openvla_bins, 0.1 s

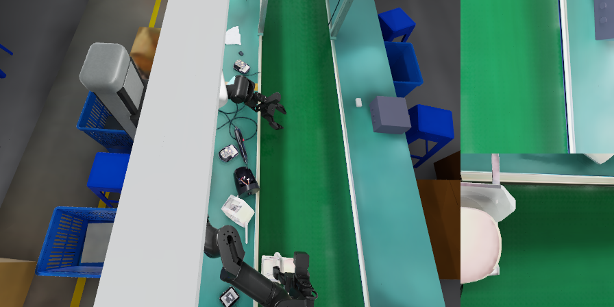R 241 479 1042, 3 6 100, 100 7 -3, 81. L 314 -180 1413, 79 40 46, -23 89 -39, 92. Camera 1368, 0 -39 -92

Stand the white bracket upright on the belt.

128 128 128 128 127 126 255 128 128 128 128 128 128 255
